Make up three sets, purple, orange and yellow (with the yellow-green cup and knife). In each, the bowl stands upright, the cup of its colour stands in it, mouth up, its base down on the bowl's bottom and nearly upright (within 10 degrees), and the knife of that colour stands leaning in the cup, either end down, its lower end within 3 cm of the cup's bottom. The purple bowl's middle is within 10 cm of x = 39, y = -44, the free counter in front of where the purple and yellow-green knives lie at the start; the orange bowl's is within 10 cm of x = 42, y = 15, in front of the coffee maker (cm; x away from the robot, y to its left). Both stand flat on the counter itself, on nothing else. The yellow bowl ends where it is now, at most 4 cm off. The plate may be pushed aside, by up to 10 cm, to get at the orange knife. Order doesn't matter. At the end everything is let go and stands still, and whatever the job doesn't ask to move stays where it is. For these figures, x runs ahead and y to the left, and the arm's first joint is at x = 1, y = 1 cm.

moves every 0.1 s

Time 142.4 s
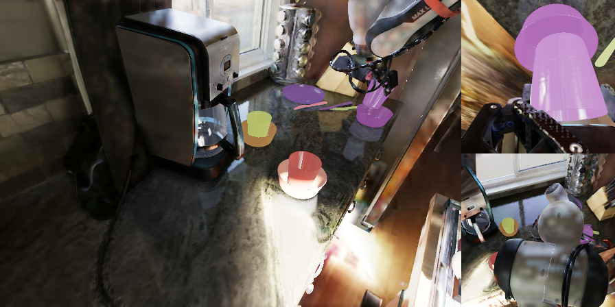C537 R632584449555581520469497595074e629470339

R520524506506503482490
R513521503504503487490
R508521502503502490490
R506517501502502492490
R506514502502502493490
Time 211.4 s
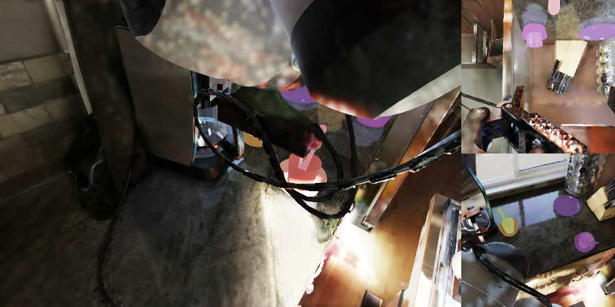C537 R541541355559542568424500566088e608470312

hold
hold
hold
hold
hold
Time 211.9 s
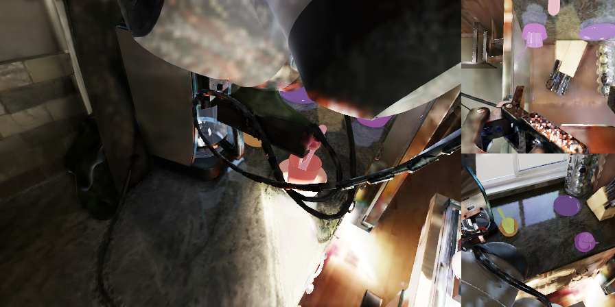C537 R541542355560542568425500566088e608470312

hold
hold
hold
hold
hold
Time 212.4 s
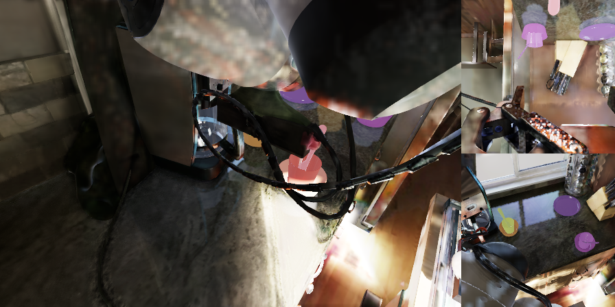C537 R541542355560542568425500566088e608470312

hold
hold
hold
hold
hold
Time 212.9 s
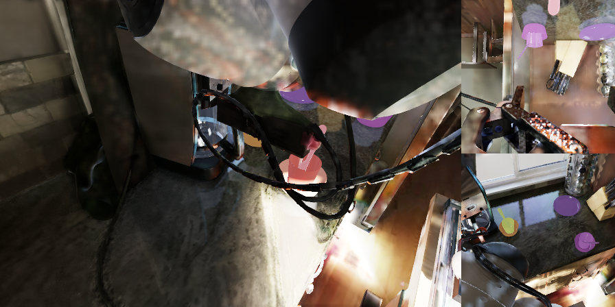C537 R541542355560542568424500566088e608470312

done
